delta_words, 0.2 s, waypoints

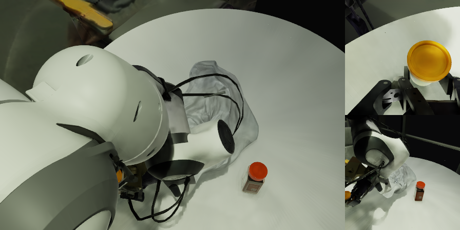R -139 823 305, -71 71 1, -1 -1 100, 42. Camera 873, 0 85 52, 100 0 0

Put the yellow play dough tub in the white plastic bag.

R right 38 up 50 away 33 tipnear 1 cw 4 close 41
